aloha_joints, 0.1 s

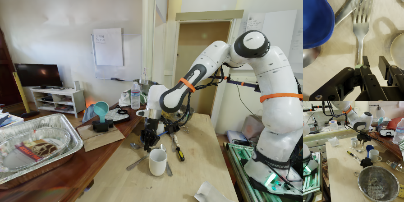R joints -44 30 48 -124 -3 147 -56, 574 99 64, 3 36 -93, -84 51 17, 23. Camera 419 598 529, 26 -90 -34, -96 -29 4
[-0.762, 0.532, 0.837, -2.158, -0.046, 2.573, -0.974, 0.27]

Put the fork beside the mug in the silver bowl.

[-0.768, 0.552, 0.844, -2.132, -0.039, 2.563, -1.004, 0.26]
